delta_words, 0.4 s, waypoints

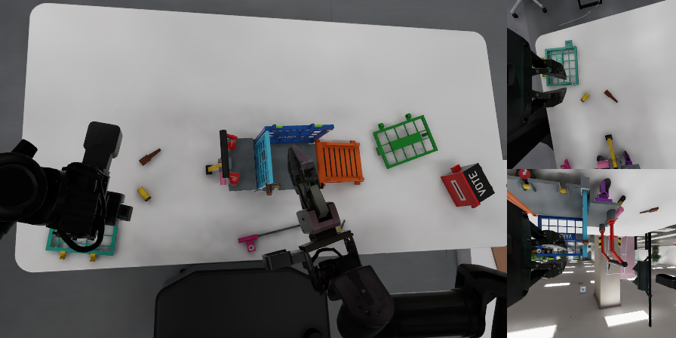R 206 683 152, -31 0 95, 0 -100 0, 23. L -149 776 32, 0 100 -2, 99 0 -15, 25. Camera 843, 17 97 16, 98 -18 0

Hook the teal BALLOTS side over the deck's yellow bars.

R right 0 tipaway 0 open 1 L left 4 near 10 ccw 3 close 1
